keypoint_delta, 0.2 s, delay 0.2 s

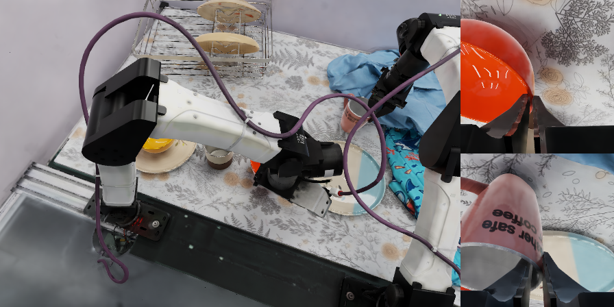R 365 615 459, -6 100 5, 82 8 -56, 8. L 86 631 288, 10 98 18, -50 21 -84, 4. Camera 697, 0 87 49, 100 0 0

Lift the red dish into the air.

R500502496479499502516501477 L455432509536479565545473539
